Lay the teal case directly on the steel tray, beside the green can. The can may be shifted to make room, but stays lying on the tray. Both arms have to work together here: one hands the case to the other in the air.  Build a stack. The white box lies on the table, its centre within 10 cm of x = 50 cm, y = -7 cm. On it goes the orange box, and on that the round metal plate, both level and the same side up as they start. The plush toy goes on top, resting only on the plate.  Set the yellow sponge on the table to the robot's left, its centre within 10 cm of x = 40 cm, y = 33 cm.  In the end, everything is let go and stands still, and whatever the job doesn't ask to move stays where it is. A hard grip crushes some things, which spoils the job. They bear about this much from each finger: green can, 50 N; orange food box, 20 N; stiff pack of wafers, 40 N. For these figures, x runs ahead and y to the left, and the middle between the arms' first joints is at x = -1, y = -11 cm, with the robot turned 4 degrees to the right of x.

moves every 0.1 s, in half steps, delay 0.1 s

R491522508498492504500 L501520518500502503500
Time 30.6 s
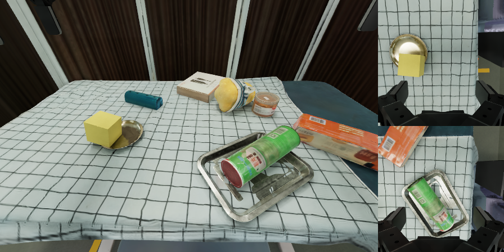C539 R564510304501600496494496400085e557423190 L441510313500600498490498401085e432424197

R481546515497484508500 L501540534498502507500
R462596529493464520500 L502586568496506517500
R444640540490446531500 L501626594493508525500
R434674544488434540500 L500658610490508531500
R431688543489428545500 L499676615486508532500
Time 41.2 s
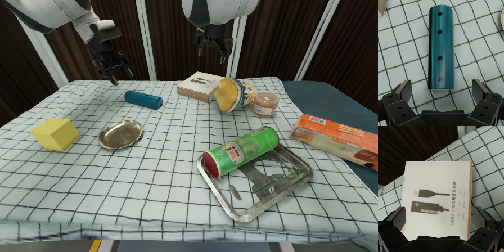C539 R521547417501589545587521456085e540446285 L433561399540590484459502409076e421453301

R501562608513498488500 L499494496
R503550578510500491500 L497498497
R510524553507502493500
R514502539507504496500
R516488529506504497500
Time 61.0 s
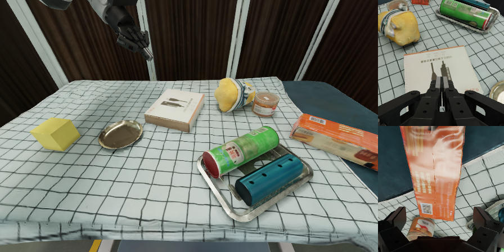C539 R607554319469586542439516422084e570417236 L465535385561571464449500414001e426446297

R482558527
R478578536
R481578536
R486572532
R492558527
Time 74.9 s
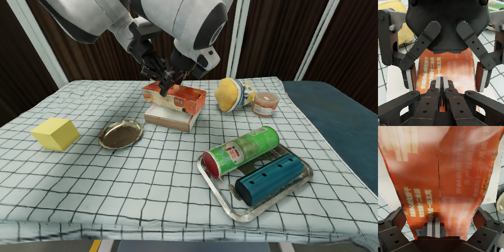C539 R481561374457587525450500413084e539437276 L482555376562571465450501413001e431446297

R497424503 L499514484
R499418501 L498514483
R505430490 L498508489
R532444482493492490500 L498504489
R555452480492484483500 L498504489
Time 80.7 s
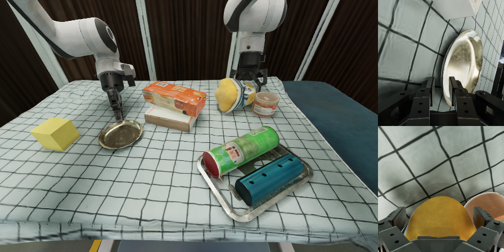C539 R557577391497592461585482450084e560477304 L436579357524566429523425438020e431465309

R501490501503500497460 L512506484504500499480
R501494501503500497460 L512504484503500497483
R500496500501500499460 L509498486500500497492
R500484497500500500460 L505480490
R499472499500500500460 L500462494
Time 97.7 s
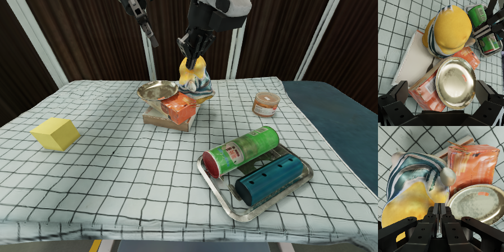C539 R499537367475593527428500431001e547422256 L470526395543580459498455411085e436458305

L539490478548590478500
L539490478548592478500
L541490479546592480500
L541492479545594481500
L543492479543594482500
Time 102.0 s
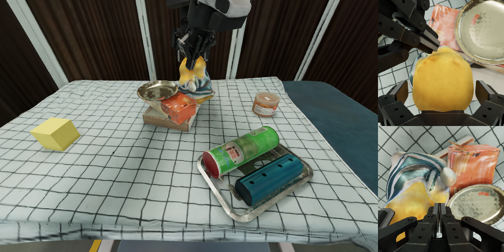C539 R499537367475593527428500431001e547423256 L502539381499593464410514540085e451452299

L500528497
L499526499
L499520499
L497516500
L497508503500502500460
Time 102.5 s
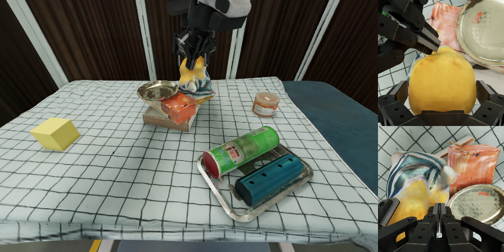C539 R499537367475593527428500431001e547423256 L502543380499593464410515540085e451452299

L498502504500502500460
L498502504500502500460
L500504503500502500460
L500504503500502500460
L500504503500502500460
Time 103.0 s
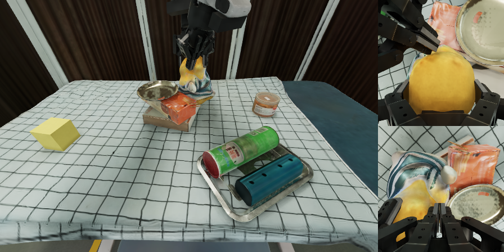C539 R499537367475593527428500431001e547423256 L502543380499593464410514540073e451451299

L500504503
L500504503
L500504503
L500504503
L500504503
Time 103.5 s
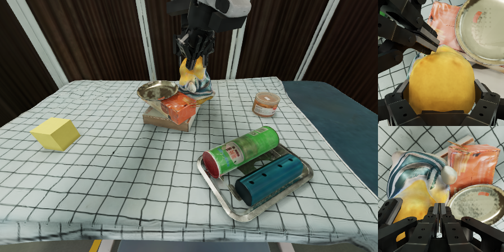C539 R499537367475593527428500431001e547422256 L502543380499593464410515541073e451451299

L500504503
L500504503
L500504503
L500504503
L500504503
L498504504
L498504504
L498504504
R503488492 L497504503
R506474483 L497504503
R516456470501496504499 L499502501
R522440456502492509499
R538430444506480519499
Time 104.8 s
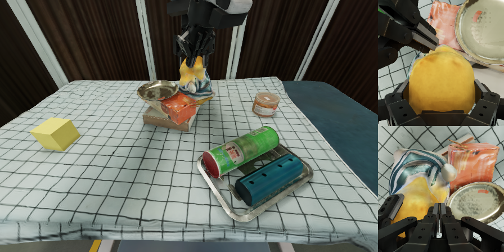C539 R499535367474592528427500431001e547422254 L502543380499593464410514541073e452452299

R542434443509474522499
R555428439513462529499
R548440446512464525499
R554432446520458533540 L500490503
R538444455519466526540 L500490503
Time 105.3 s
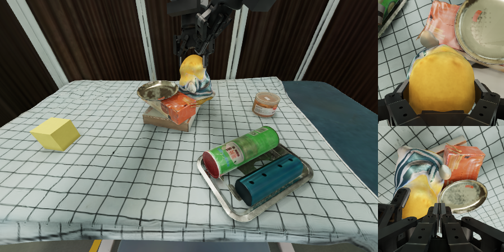C539 R507524360457586528439495421003e553417242 L502543380499593464410514541073e452452299

R546430453525458537540 L501478504
R549424450529458538540 L504464504
R555416450534458540540 L508452503
R547428460527470530540 L511428501
R533442465520480519540 L513408496
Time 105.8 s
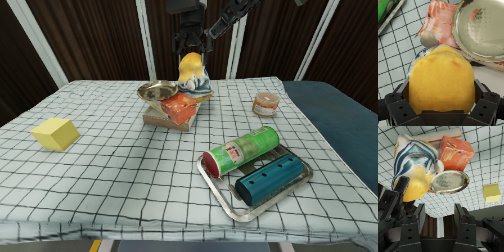C539 R517513355435571527458496409042e560416233 L501541382499594465410514541073e452452300

R510462472512486510539 L509390492
R494478478508490509530 L501378489
R490488483505492506521 L485392481492480494490
R492492485505494506513 L474408475485460487490
R494492487504494504500 L465428470478444482490
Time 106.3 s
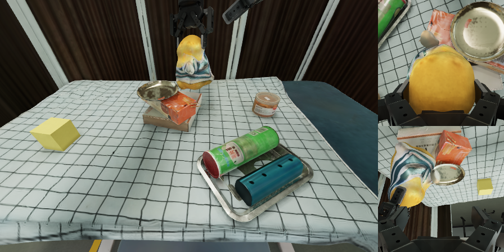C539 R520508353430566527462498407083e562415229 L500528384500593464409514538073e451451299

R492492488505494506500 L459442467473434479490
R495492488504496504500 L461454463468432480490
R499492493 L465458456464432481490
R500494494 L473458452460436485490
R500496497 L478456449455438487490
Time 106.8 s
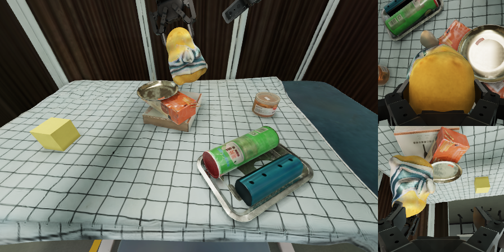C539 R520507351428564527465499406085e562415228 L491524385527586456404528497073e441450300

L483456451454440488490
L482456454451442488490
R499504501 L482458457447444489490
L482458460443446487490
R500502503 L485460462440448487490
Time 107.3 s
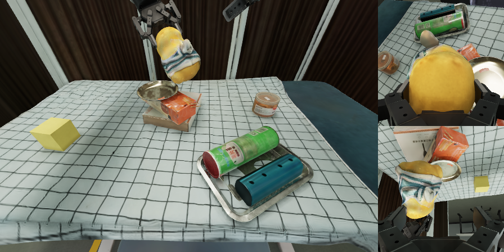C539 R519507351428564527465500406085e563415227 L483523382550571449415528455073e433450300

R501502504 L486462467437452487490
R501502504 L486464470434456487490
R501502504 L486464472431460487490
R500502503 L484462474431462487490
L483460478428466487490
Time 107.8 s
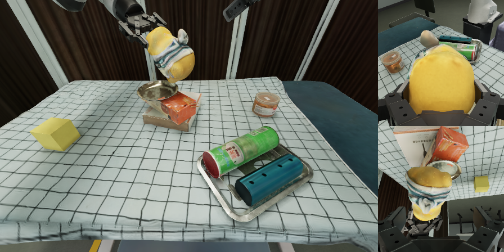C539 R519507351428564527465500406085e563415227 L476523379569548445434509425073e425454302

L481458479427470488490
L480458481426474487490
L477458483426478487490
L472458487424482485490
L468458489424488485490
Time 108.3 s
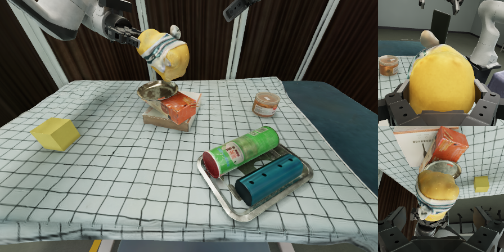C539 R519507350428564527465500406085e563415227 L470524376581521445450476417073e418462305

L465458491426490487490
L472460496440496487490
R500498503 L479460498454498488490
R500498503 L490456501471502489490
R500498503 L500450503483502491490
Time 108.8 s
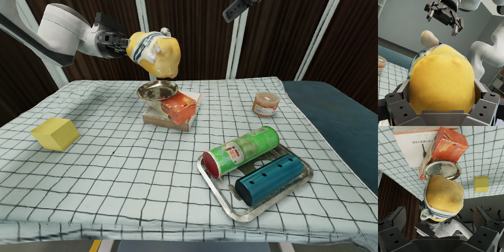C539 R519507350428564527465499406085e562415227 L463526374585497448454449427073e412470307

R500498503 L503446503490502492490
R500498503 L506444503493502493490
L504444502496504493490
L506446500496504493490
L506454500496502493490
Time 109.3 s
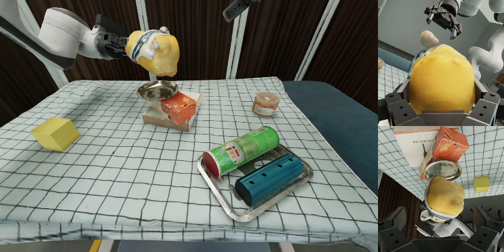C539 R519507351428564527465500406085e562415227 L463524374585494448453446430073e411472308

L504468499
L500482497
L497494497
L499498496
L499500496
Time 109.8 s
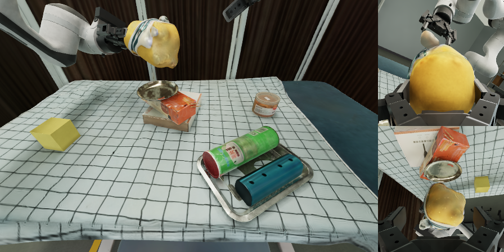C539 R519507351428564527465500406085e562415227 L463519375584491447451447431073e411472307

L502500496
L503500494
L503500494
L504500496
hold
hold
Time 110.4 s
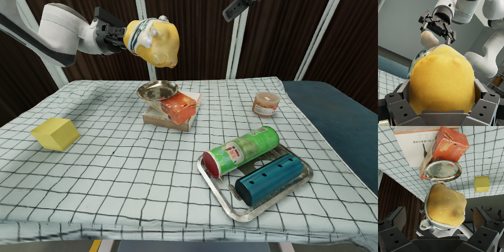C539 R519507351428564527465499406085e562415227 L463519374584490447451446431073e410471307

hold
L500504503
L500504503
L500504503
L499520501
L499538501499500499490
L494558497496500496490
L490578495493500493490
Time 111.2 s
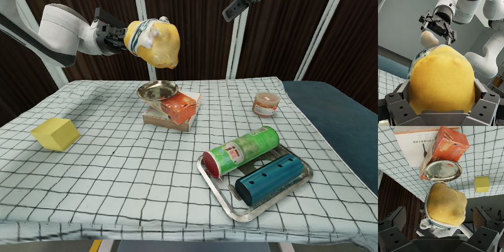C539 R519507351428564527465500406085e562415227 L464520374584490447451446432073e410472307

L489592494495500491490
L487598495496500493490
L489586499
L490572504
L493554507504504499490
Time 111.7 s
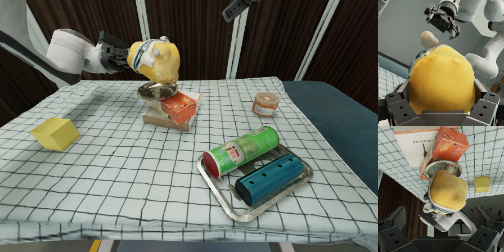C539 R519507351428564527465500406085e562415227 L463533372585483450450444434073e409479309

L491544508507504502490
L493540507507506502490
L494540505507506502490
L494542505507506502490
L497542506507506502490
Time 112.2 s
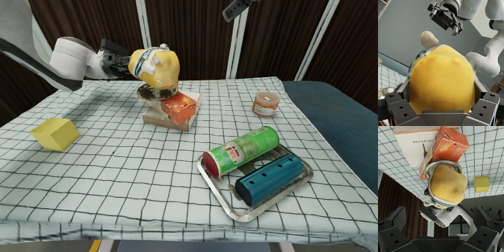C539 R519507351428564527465500406085e562415227 L462537372585482450450444434073e409483310

L498536504506506500490
L498532504504506502490
L500526503506506503490
L499522501506506503490
L499520501506506503514
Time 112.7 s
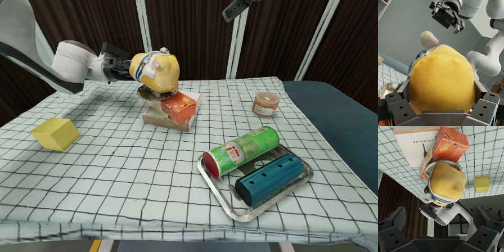C539 R519507351428564527465500406085e562415227 L462539372585482451450444434073e409486310

L499520501506506503512
L498518504506506500512
L497512506506504500507
L496504504
L494500503
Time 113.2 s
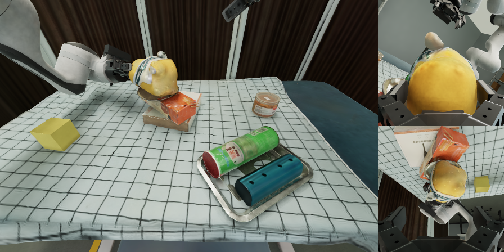C539 R519507351428564527465500406085e562415227 L463542372584484448449445434085e409488311

L493498504
L490498504
L488498505
L487500506
L487500506
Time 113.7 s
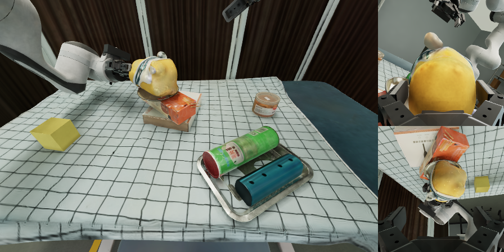C539 R519507351428564527465500406085e562415227 L462542373584485447449446433085e410490311

L484500506
L487498504
L491498502
L493496501
L494494500493498501500
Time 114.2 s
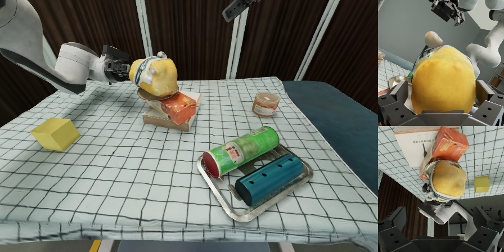C539 R519507351428564527465500406085e562415227 L460543374584485447448448432085e410493311

L494494500493498501500
L494492500493498501500
L494492500
L497492500
L500494500
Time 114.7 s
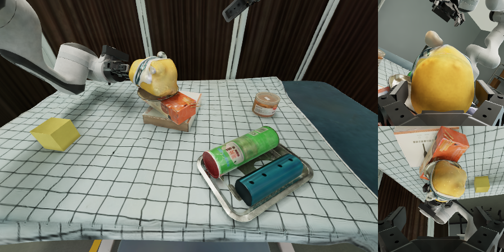C539 R519507351428564527465500406085e562415227 L459543374584485447449446433085e409493311

L503494500
L504494499
L504494499
L504494499
L503494500
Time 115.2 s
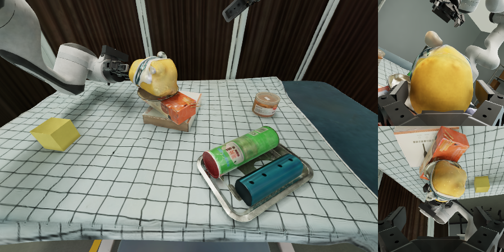C539 R519507351428564527465500406085e562415227 L459543374584485448449445434085e409493311

L501496501
L500496500
hold
hold
hold
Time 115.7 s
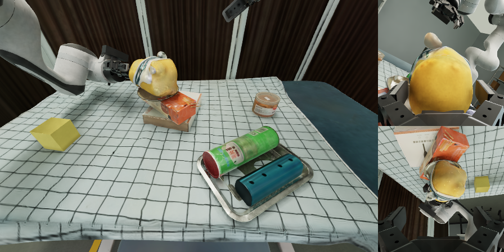C539 R519507351428564527465500406085e562415227 L459542374584484448448445434085e409493311

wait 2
L501504501
L501504501
L488504511
L476502519501496501500
L459498529501494501500
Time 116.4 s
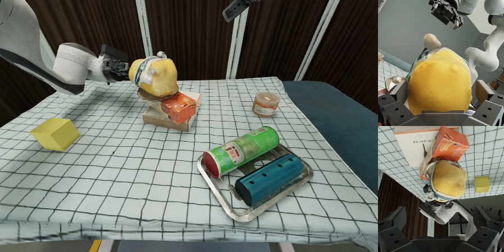C539 R519507351428564527465500406085e562415227 L459542374584484448449445434085e408492311

L444494540501490501500
L430476550503484500500
L419462557501478499500
L431462549501482499500
L447468537501488499500
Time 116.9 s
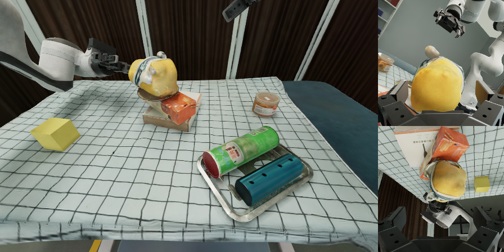C539 R519507351428564527465500406085e562415227 L449537381589485457456445429085e404492309

L473482524
L494492514
L502498509
L503502506
L503504506
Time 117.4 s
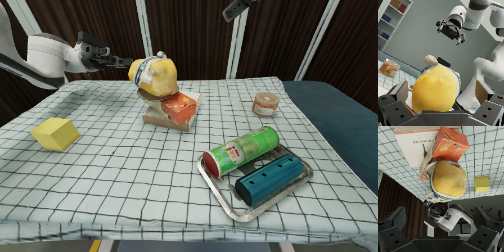C539 R519507351428564527465500406085e562415227 L444533384591485461459445427085e401493308

L500506506
L500506506
L498504504
L497500503
L494496503
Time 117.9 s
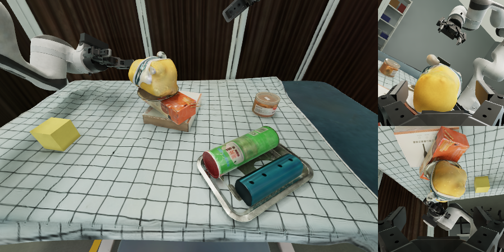C539 R519507351428564527465500406085e562415227 L444534384590484460459445427085e402494308

L496494501
L496494501
hold
hold
hold
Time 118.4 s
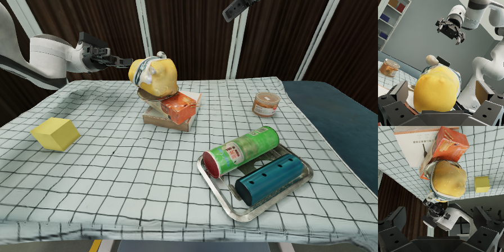C539 R519507351428564527465500406085e562415227 L444534385590485460458446427085e402496308

hold
hold
hold
hold
hold
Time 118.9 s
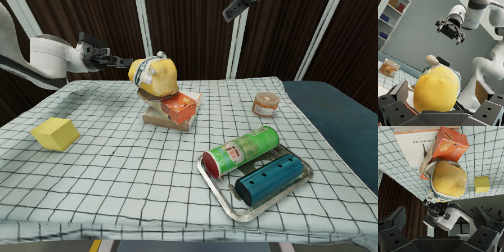C539 R519507351428564527465500406085e562415227 L444534385590485460458446427085e402496308

hold
hold
hold
hold
hold
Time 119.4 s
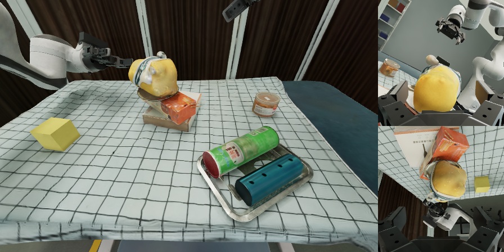C539 R519507351428564527465500406085e562415227 L444534385590485460458446427085e402496308

hold
hold
hold
hold
hold
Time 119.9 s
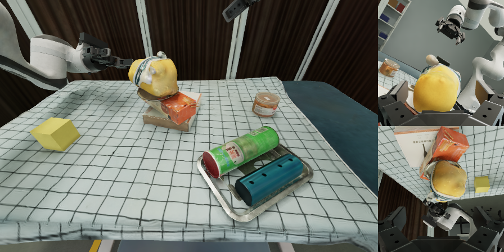C539 R519507351428564527465500406085e562415227 L444534384590484460458446427085e402496308

done
